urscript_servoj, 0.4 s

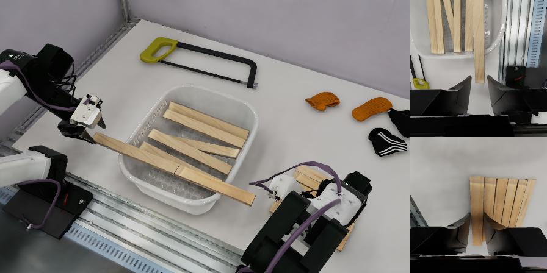R joints -17 67 29 -43 -31 -101, 197 -302 27, 26 47 -84, 97 -13 23, 28. L joints 1 43 48 -81 41 92, 125 222 171, 20 -65 -73, -96 -1 -26, 41. Camera -300 -279 904, 56 28 -78, 44 -90 0
servoj([-0.2954, 1.1690, 0.5000, -0.7519, -0.5398, -1.7557]) # right
rq_move(175) # right
servoj([0.0234, 0.7446, 0.8430, -1.4185, 0.7234, 1.6036]) # left
rq_move(137) # left

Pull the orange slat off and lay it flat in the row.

rq_move(214) # right
servoj([0.0224, 0.7437, 0.8401, -1.4233, 0.7273, 1.6059]) # left
